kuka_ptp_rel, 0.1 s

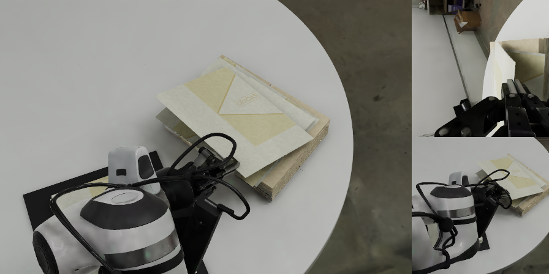R joints 91 74 -54 -125 -20 153 42, 527 87 127, 48 -78 -39, -21 33 -92, 3. Camera 1 217 1032, 54 -9 -84, -17 -98 0

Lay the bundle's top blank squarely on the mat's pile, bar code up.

PTP_REL {A1 -0.24, A2 -0.10, A3 0.12, A4 0.33, A5 0.17, A6 -0.49, A7 -0.17}
GRIP(0.0)
